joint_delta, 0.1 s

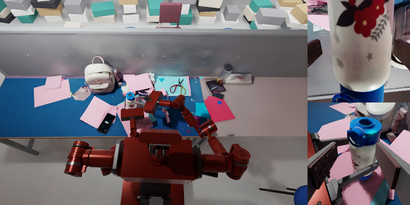R joints 150 -100 -126 -68 55 61 -23, 455 140 207, 32 84 -44, 93 -36 -1, 49. L joints -85 -99 152 -103 79 76 114, 486 198 136, 96 17 -24, -17 99 1, 93. Camera -156 29 1251, 50 0 -87, 4 -100 2

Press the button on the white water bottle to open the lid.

R503509506473496520517501 L508493515484510516520501
